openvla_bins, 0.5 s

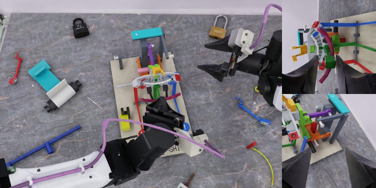R 179 -106 773, -92 -29 26, 34 -93 16, 60. L 61 32 743, 50 -54 68, 8 81 59, 29. Camera 868, -1 -42 -91

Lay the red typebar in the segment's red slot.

128 128 128 128 128 128 174 96 130 112 117 129 112 86
